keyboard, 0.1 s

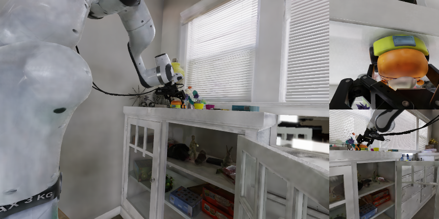R 85 -50 927, 37 73 58, -84 -1 55, 88. Camera 373, 0 0 100, 100 -6 0

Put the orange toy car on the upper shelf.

-
